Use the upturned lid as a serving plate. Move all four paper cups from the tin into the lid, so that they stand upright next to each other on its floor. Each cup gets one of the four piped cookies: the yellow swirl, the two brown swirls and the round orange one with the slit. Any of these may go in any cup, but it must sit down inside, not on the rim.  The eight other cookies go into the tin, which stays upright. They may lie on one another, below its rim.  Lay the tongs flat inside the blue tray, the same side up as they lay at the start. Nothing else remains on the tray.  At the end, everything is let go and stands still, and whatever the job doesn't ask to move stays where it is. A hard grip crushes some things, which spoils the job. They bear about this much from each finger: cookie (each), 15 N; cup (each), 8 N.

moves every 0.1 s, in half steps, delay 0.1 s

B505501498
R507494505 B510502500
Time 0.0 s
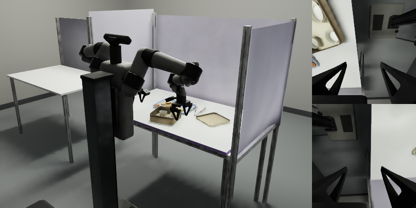C521 R541670642504600500568498574089e544582567 L470670702499600499434499425089e394583700

R507494505 B514503501
R503496503 B518504501
R503498503 B519504501
R504496505 B519504502
B519504501
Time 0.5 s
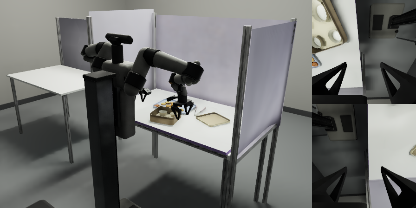C521 R544670646504600500568498574089e546582570 L472670706499600499434499425089e396583703

B519504501
B519505501
B519505501
B519505502
B519505502
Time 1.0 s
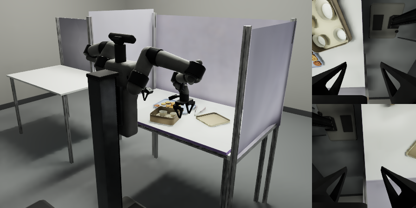C521 R547670651504600500567498574089e549582576 L475670711499600499434499425089e399583708

B519504502
B519504501
B519504501
B519505501
B519505502
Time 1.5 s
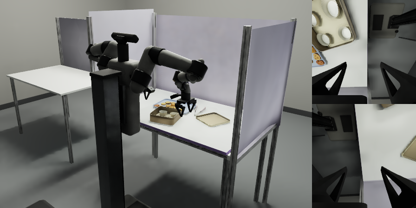C521 R549670657504600500567498574089e553582582 L478670716499600499434499425089e402583713

B519505502
B519505502
B519504501
B519504501
B519504501
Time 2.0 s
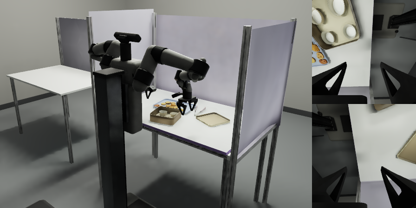C521 R552670663504600500567498574089e556582587 L480670722499600499434499425089e404583718

B519504502
B519505502
B519505502
B519505501
B519505501
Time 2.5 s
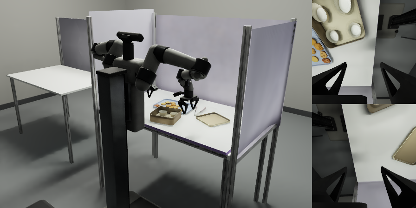C521 R555670669504600500567498575089e559582593 L483670727499600499435499424089e407583724

B519504502
B519504502
B519504502
B519505501
B519505501
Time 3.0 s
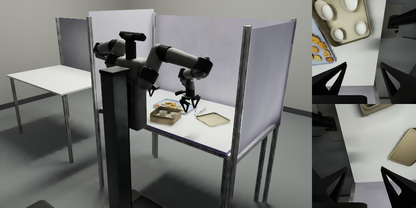C521 R558670674504600500566498575089e562582599 L486670732499600499435499424089e410583729

B519505501
B519505501
B519504502
B519504502
B519504502
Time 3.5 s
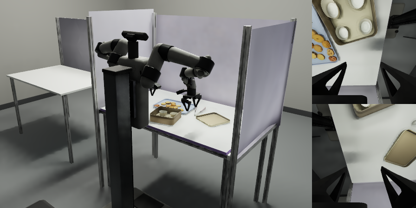C521 R561670680504600500566498575089e565582604 L488670738499600499435499424089e412583734

B519504501
B519505501
B519505501
B519505502
B519505502
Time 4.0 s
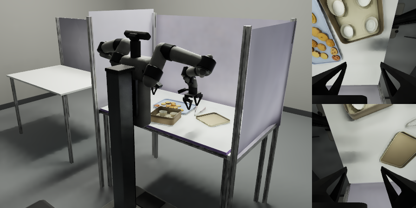C521 R563670686504600500566498575089e568582610 L491670743499600499436499424089e415583739

B519504502
B519504501
B519504501
B519505501
B519505502
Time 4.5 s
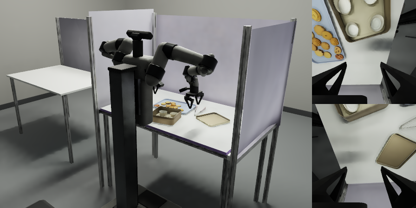C521 R566670691504600500565498576089e571582616 L493670749499600499436499423089e417583744

B519505502
B519504502
B519504501
B519504501
B519505502
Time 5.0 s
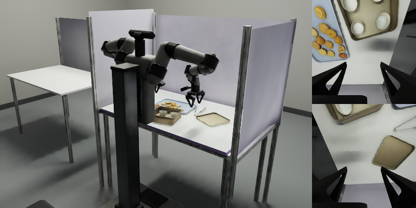C521 R569670697504600500565498576089e574582622 L496670754499600499436499423089e420583749

B519505502
B519505501
B519504501
B519504501
B519504501
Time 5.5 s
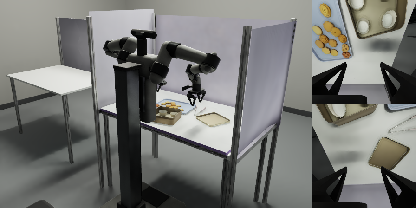C521 R571670703504600500565498576089e577582628 L498670760499600499436499423089e422583755

B519505502
B519505502
B520505502
B520505502
B520504501
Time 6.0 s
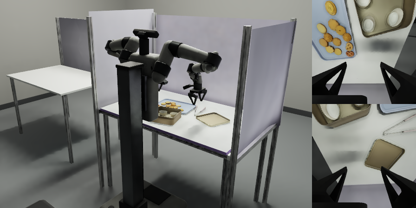C521 R574670709504600500564498576089e580582633 L501670765499600499437499423089e425583760

B519504501
B519504501
B519504502
B519505502
B519505502
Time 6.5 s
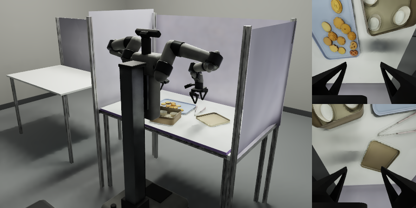C521 R577670715504600500564498577089e583582639 L503670771499600499437499422089e427583765

B519505501
B514504501
B509502501
B505501500
hold
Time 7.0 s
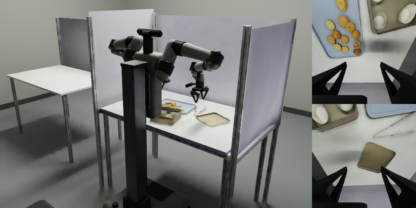C521 R579670719504600500564498577089e585582644 L505670775499600499437499422089e429583769

hold
hold
hold
R472508500501496504484 L523514507500498500460
R443516502500494510484 L550528514500496500460
R425518506499492508492 L564534513500496500475
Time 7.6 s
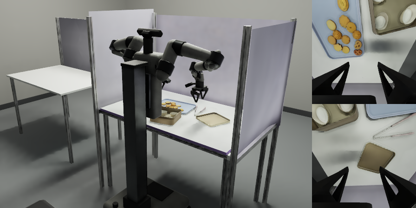C521 R577670720503600501563498578076e586583645 L507672777499600500438499421065e432585771

R421524504498492507500 L564532510499496498495
R423520505497490505500e506514546 L561530513499496498500
R426516510498490504500e507510553 L558532515500494500500e559534517
R432512511497490502500 L556530512e558532512
R440512517500492500500 L558526512500496500500
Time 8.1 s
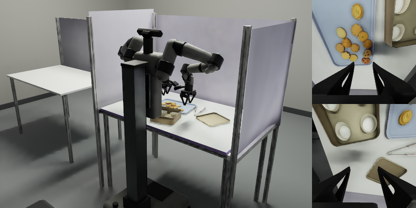C521 R556676719495600495557507582072e587588654 L522680781499600499442499419048e445596776

R435516511498492501500 L556524512
R430520505497492502500 L553526512499496498500
R427520505495490504500e495534565 L552526510499496498500
R427520507495490504500e492534567 L547526508500496500500
R430518505495492504500 L546524507500496500500
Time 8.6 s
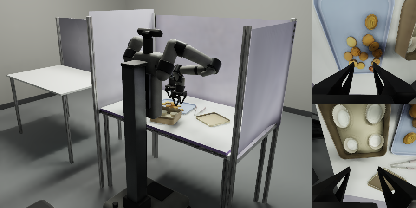C521 R540680720494599492552510585072e587598667 L534686784499600500445499417048e458604777

R433516510498492501500 L545522508
R428520503495492504500 L542522510499496498500
R428520506495492504500 L540522509
R428520503495492504500 L537520504499498498500
R429520500495492504500e469534563 L532520502498496501500
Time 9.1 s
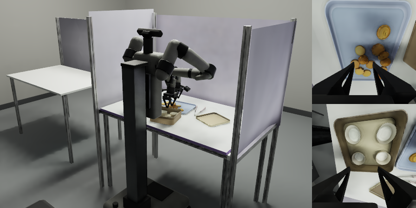C521 R525683722493599488546514588072e583609681 L544691787500600500447500415048e467609776

R434518501495492504500 L521516501
R445514505497492502500 L509512498
R458512505498494501500 L502510499
R464510500 L500510503
R473510501497496500500 L500508503
